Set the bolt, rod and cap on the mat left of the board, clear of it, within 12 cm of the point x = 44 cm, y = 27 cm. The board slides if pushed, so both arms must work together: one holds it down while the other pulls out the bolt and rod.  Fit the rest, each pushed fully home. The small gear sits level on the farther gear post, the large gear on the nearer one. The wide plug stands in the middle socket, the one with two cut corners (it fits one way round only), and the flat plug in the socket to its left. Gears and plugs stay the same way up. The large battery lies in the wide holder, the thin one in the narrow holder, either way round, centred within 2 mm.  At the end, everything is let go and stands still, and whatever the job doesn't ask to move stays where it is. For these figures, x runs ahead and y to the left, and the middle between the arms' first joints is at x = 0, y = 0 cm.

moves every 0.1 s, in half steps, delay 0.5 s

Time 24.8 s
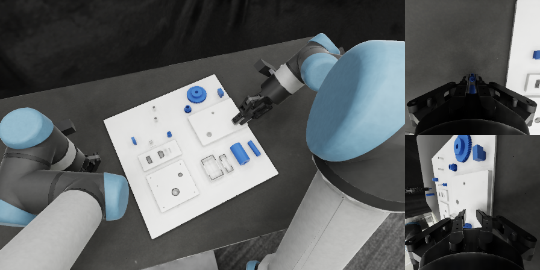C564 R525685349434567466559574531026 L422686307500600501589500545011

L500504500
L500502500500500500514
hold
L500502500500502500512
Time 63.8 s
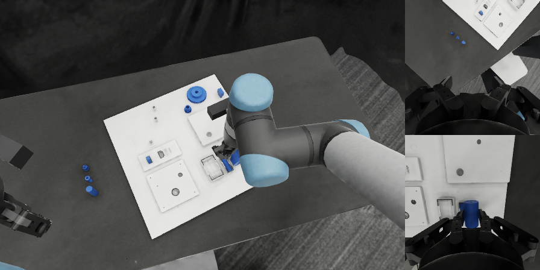C564 R514681320499600500589500546030 L426622271500600498591499458085

hold
R500506500
R500518500
R501524498
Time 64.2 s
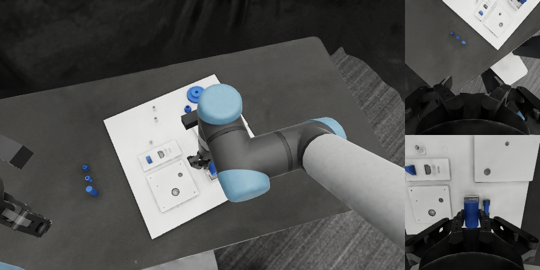C564 R506679315499600501589500546030 L426622271500600498591499458085

R503518497
R503508497
R501506496
R501506496
R501504496
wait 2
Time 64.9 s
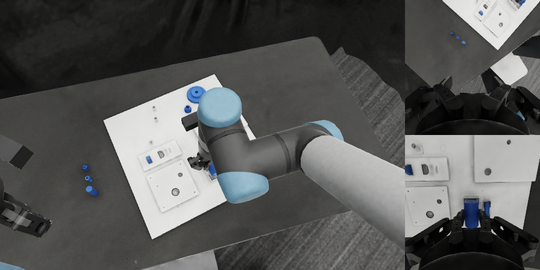C564 R506681315499600501589500546030 L426622271500600498591499458085

hold
hold
R500504500
R500506500
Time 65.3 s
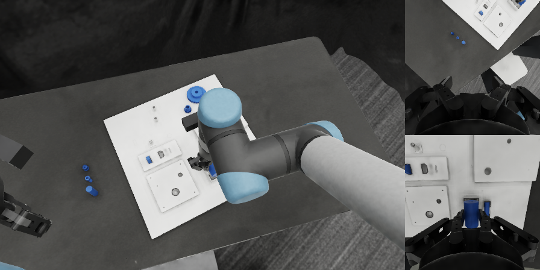C564 R506682315499600501589500546030 L426622271500600498591499458085

R500506500
R500506500
R500504500
R500504500
R500504500
R500506500
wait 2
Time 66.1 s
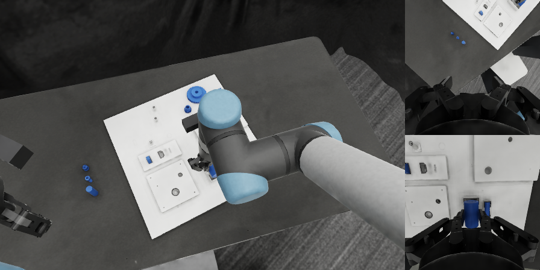C564 R506683315499600501589500546030 L426622271500600498591499458085

hold
hold
hold
hold
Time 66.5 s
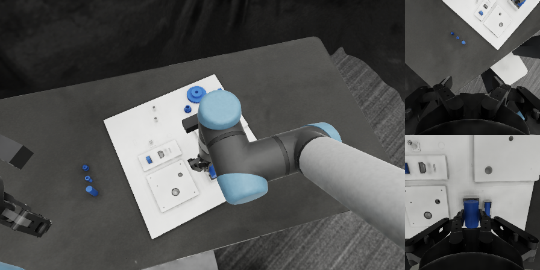C564 R506684315499600501589500546030 L426622271500600498591499458085

hold
R500502500
R500508500
R500512500
R500512500
R500508500
R500508500
R500504500
hold
R501500498500502500514
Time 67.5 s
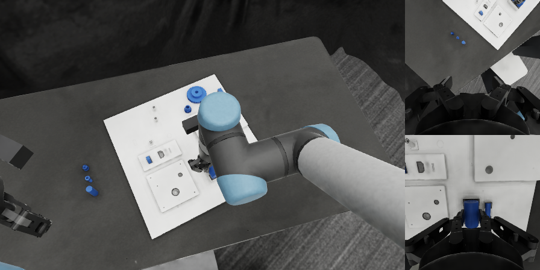C564 R506685315499600501589500546030 L426622271500600498591499458085

R500500500500502500512
R500500500500500500512
R500500500500500500506
R500488500
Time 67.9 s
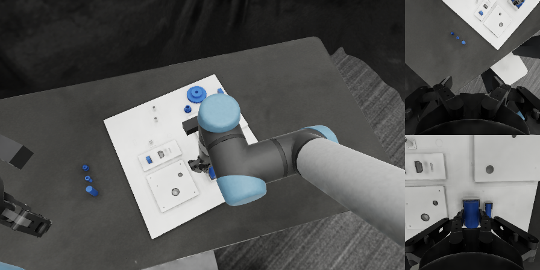C564 R506686315499600501589500546030 L426622271500600498591499458085

R500476500
R499466502
R499472504
R499482504
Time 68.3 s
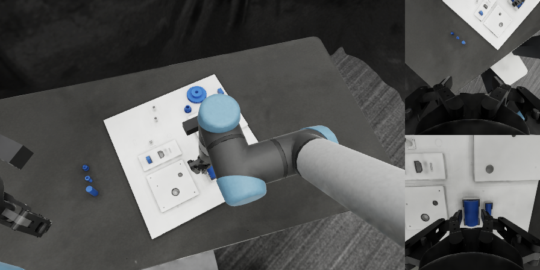C564 R506686315499600501589500546042 L426622271500600498591499458085

R499492504
R499494504
R499494504
R499494504
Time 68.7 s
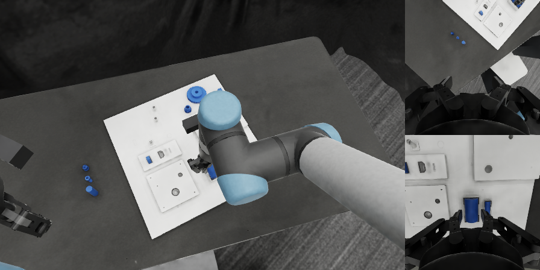C564 R506682314500600500589500545042 L426622271500600498591499458085

R499496504
hold
hold
hold
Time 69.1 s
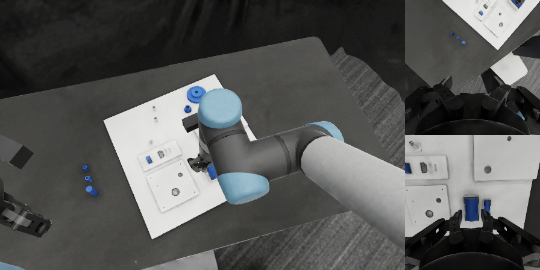C564 R506681314499600500589500545042 L426622271500600498591499458085

hold
R498498516
R498492563
R500488628500498500500
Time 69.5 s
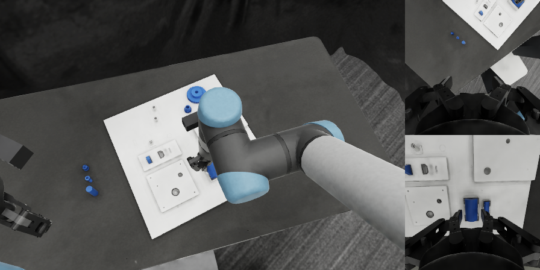C564 R506681315499600501589500545042 L426622271500600498591499458085

R508490682
R519496709498496499500
R530506714
R536514697498496499500
R537520659
R528518602
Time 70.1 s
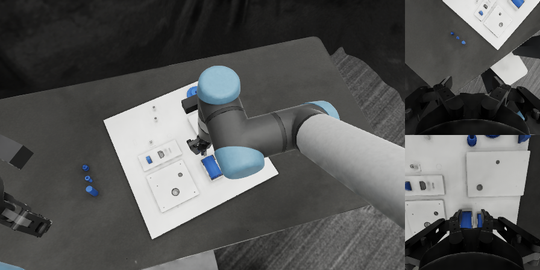C564 R506679335499600501589500546042 L426622271500600498591499458085

R516512544
R505508508
R503506499
R503506499
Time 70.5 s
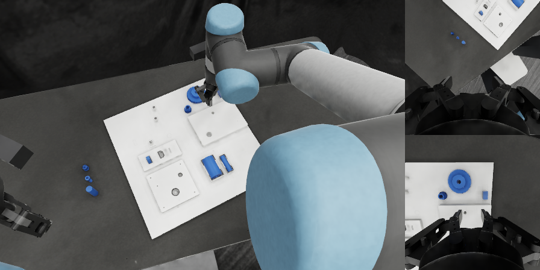C564 R512680371500600501588500548042 L426622271500600498591499458085

R501506498
R501506498
R501504498
hold
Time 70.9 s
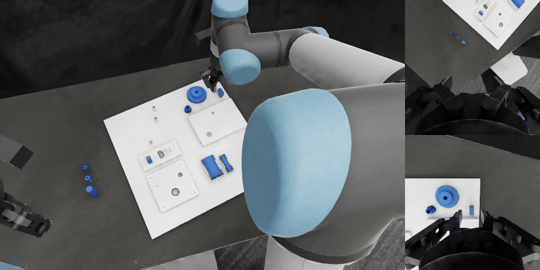C564 R513680377500600501588500548042 L426622271500600498591499458085

hold
R501514498
R501538498500498500500
R501546498
R501530498
R500508500
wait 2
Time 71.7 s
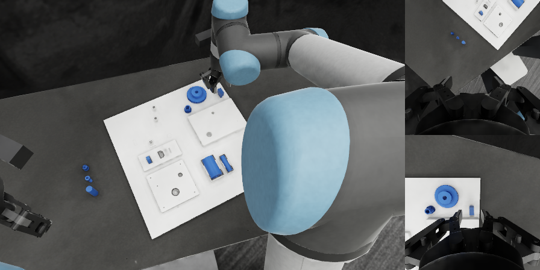C564 R513683377500600500588500548042 L426622271500600498591499458085

hold
R500500500500498500460
R500500500500498500460
R500500500500500500460
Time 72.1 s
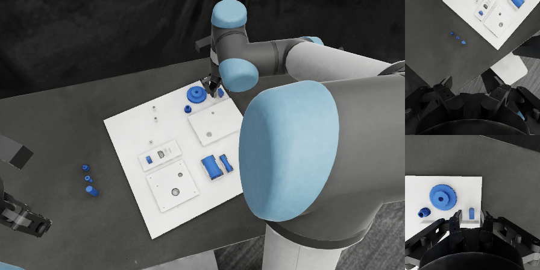C564 R513687377500600500587500549042 L426622271500600498591499458085

R500500500500500500475
R500500500500500500488
R500500500500500500489
R500500500500500500489
R500480500
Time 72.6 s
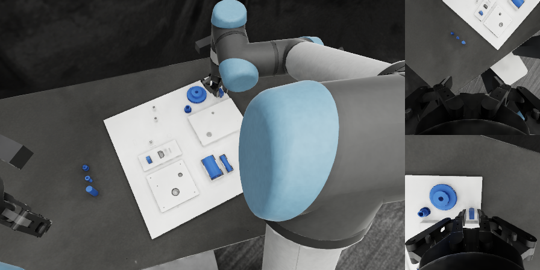C564 R513687377500600500587500549012 L426622271500600498591499458085

R500440500
R500424500
R501446503
R501480503
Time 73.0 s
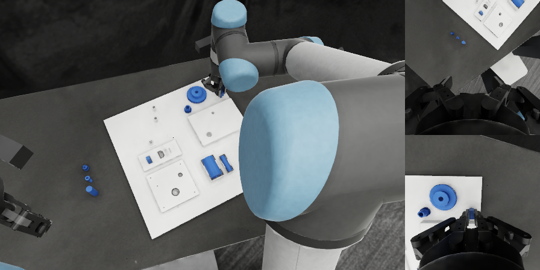C564 R513687377500600500587500549011 L426622271500600498591499458085

R499492504
R499492504
R499492504
R499496502
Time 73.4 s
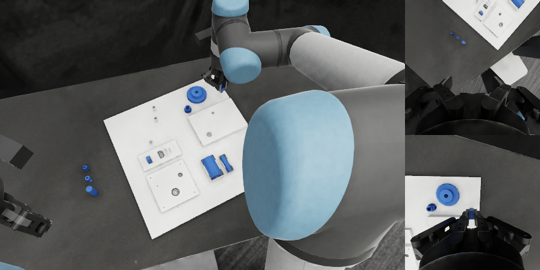C564 R513678376500600500587500549011 L426622271500600498591499458085

hold
hold
R475500482
R413506430500502500490
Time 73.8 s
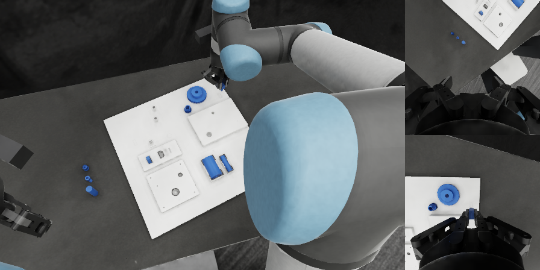C564 R514677376500600500587500549011 L426622271500600498591499458085

R341514358500504500490
R302520297
R312522271500504500490
R353520286500504500490
R411514348
R463508427
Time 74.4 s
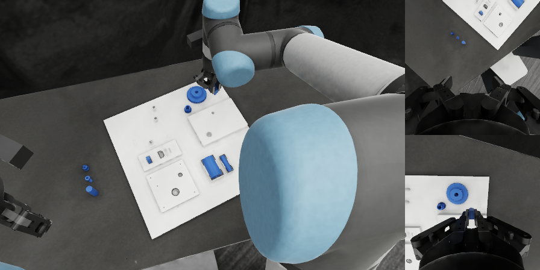C564 R500678365500600500588500548011 L426622271500600498591499458085

R492504480
hold
hold
hold
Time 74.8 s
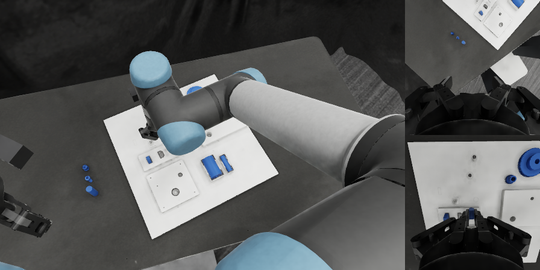C564 R471681328499600500589500546011 L426622271500600498591499458085

R501506498
R501516498
R501520498
R501514498
R501506498
R501504498
R501504498
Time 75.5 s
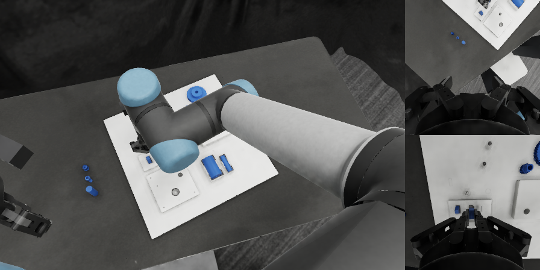C564 R470682325499600501589500546011 L426622271500600498591499458085

R501504498
hold
hold
hold
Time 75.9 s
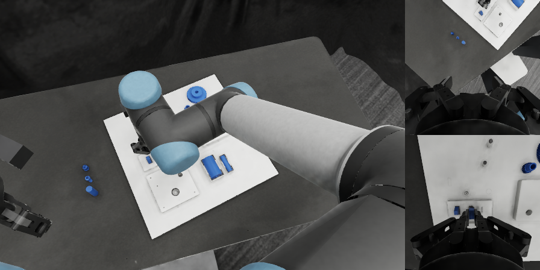C564 R470684325500600500589500546011 L426622271500600498591499458085

R500502500
R500504500
R500506500
R500506500
R500504500
R500504500
R500506500
R500506500
hold
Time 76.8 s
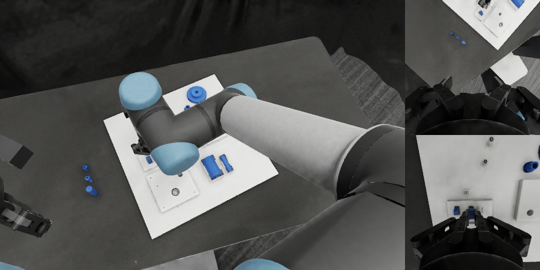C564 R470685325500600500589500546011 L426622271500600498591499458085

hold
hold
hold
hold
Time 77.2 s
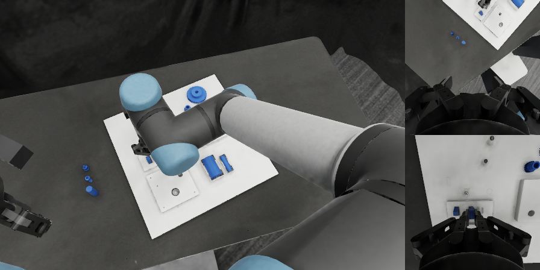C564 R470686325500600500589500546011 L426622271500600498591499458085

hold
R500504500
R500508500
R500508500
R500506500
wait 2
R500500500500502500514
R500500500500502500512
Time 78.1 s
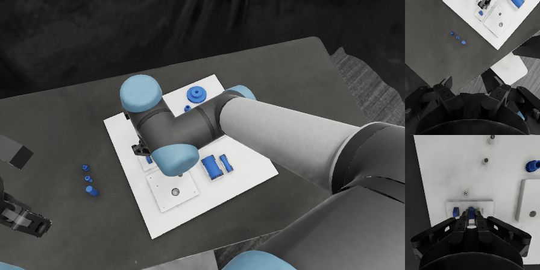C564 R470687325500600500589500546011 L426622271500600498591499458085

R500500500500502500512
hold
R500488500
R500476500
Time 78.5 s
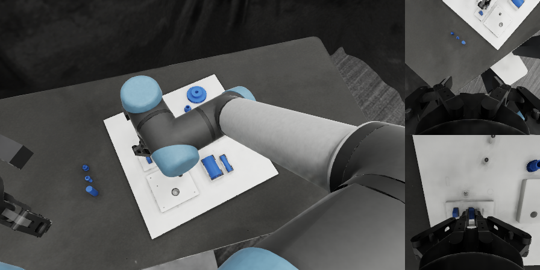C564 R470687325500600500589500546011 L426622271500600498591499458085

R499466502
R499474504
R497484503502500501521
R499490504502500501521
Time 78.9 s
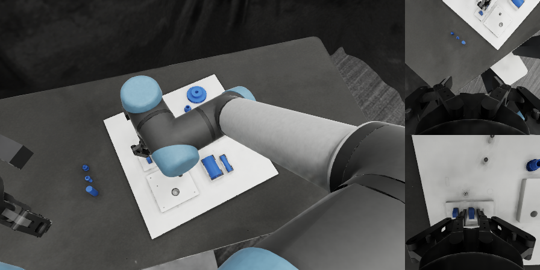C564 R470687325500600500589500545023 L426622271500600498591499458085

R499490504502500501519
R499492504502500501507
R499492504
R499494502
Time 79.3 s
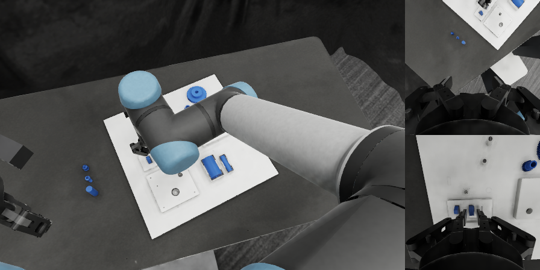C564 R470684325500600500589500545025 L426622271500600498591499458085

R499496502
hold
hold
hold
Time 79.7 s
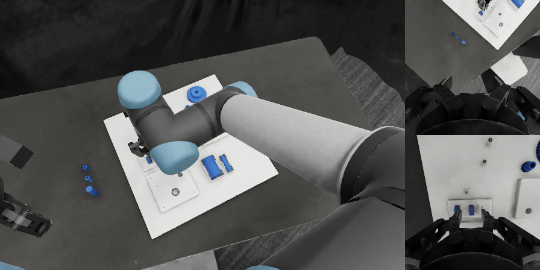C564 R470683325500600501589500545044 L426622271500600498591499458085

hold
R507498532
R533496612
R574494704
R615496754
R634500739
R609504666
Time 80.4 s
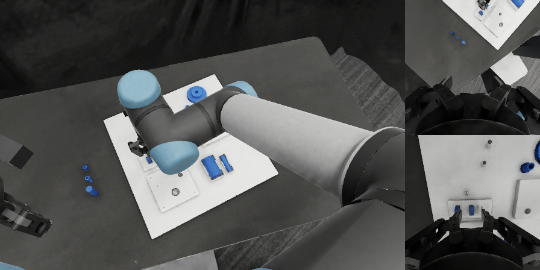C564 R470682326500600501589500545044 L426622271500600498591499458085

R555506576
R515506516
R501506498
R501506498
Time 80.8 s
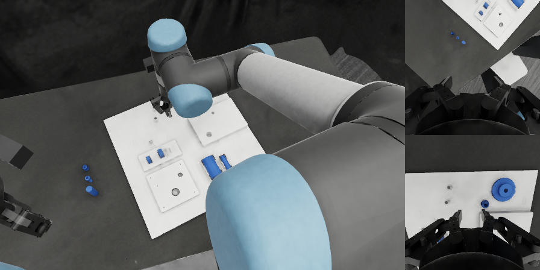C564 R488681367500600502589500545044 L426622271500600498591499458085

R501506498
R501506498
R501506498
R501504498
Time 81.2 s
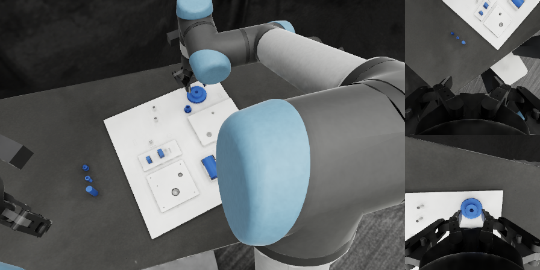C564 R495681377500600501589500545044 L426622271500600498591499458085

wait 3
R500514500
R500538500
R500546500
R500530500
R500508500
hold
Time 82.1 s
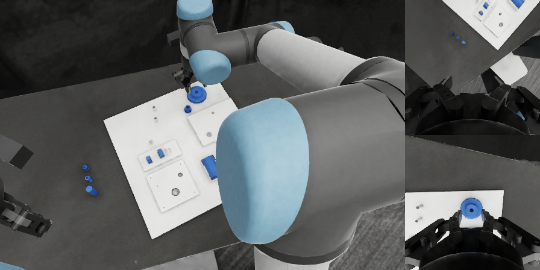C564 R495682377500600501589500545044 L426622271500600498591499458085

hold
hold
R500500500498500499460
R500500500498500499460
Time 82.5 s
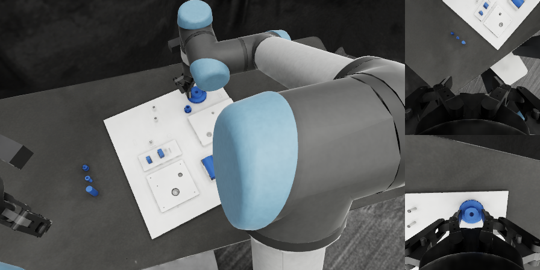C564 R495687377500600501589500545044 L426622271500600498591499458085

R500500500500500500460
R500500500500500500469
R500500500500500500469
R500500500500500500469
hold
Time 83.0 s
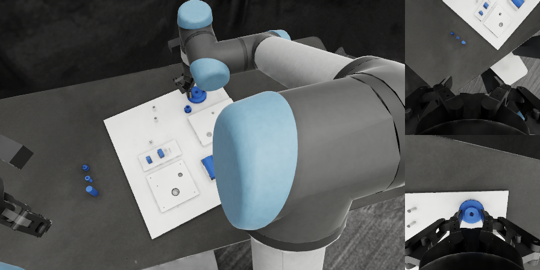C564 R495687377500600500589500545031 L426622271500600498591499458085

R500484500
R500456500
R500442500
R499458502
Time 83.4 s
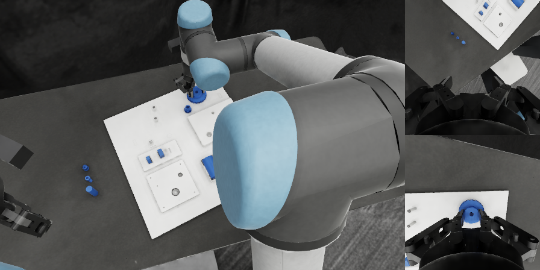C564 R495687377500600501589500545031 L426622271500600498591499458085

R499482502
R499492502
R499492502
R499492502
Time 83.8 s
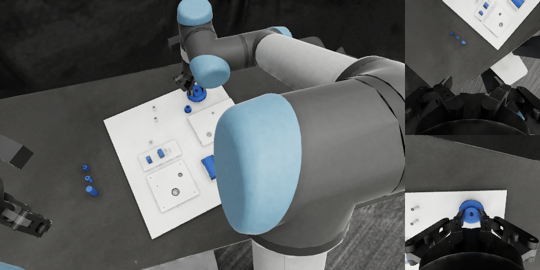C564 R495682376500600500589500545031 L426622271500600498591499458085

R499492502
R499494502
R499496502
hold
R458498476
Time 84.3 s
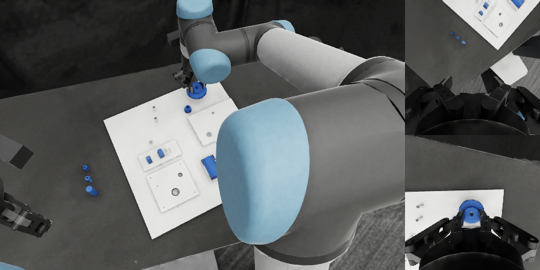C564 R495681376500600500589500545031 L426622271500600498591499458085

R372498414
R301498352
R322500353
R409500417
